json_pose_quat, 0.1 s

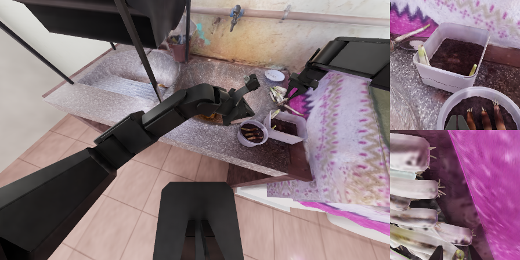R 613 -420 24, -10 8 -99, -65 -76 0, 18. L 441 -158 115, -2 -93 -38, -100 2 0, 1. Base. Camera 217 26 398, 50 0 -87, 0 -100 0
{"right": {"position": [0.613, -0.420, 0.024], "rotation": [0.022, -0.936, 0.345, 0.060], "gripper": 0.018}, "left": {"position": [0.441, -0.158, 0.115], "rotation": [0.398, 0.580, -0.593, 0.392], "gripper": 0.001}, "base": [0.000, 0.000, 0.000]}

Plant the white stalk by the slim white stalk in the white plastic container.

{"right": {"position": [0.614, -0.421, 0.025], "gripper": 0.008}}
